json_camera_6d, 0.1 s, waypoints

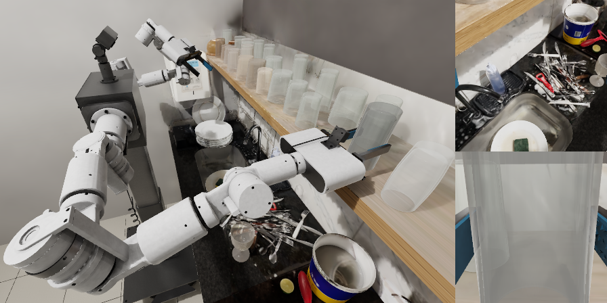R 318 -25 472, 94 -27 19, 32 57 -76, 63. L -110 -370 956, 74 68 -3, -50 52 -69, 94. Camera 1083, 0 -80 -60
{"right": {"position": [0.318, -0.025, 0.472], "rotation": [-0.094, -0.778, -0.621, 0.317, 0.568, -0.760], "gripper": 0.063}, "left": {"position": [-0.110, -0.370, 0.956], "rotation": [0.453, -0.523, -0.722, -0.503, 0.519, -0.691], "gripper": 0.094}}

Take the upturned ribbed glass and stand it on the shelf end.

{"right": {"position": [0.318, -0.024, 0.473], "rotation": [-0.096, -0.778, -0.621, 0.317, 0.568, -0.760], "gripper": 0.022}, "left": {"position": [-0.108, -0.368, 0.960], "rotation": [0.460, -0.517, -0.722, -0.504, 0.518, -0.691], "gripper": 0.094}}
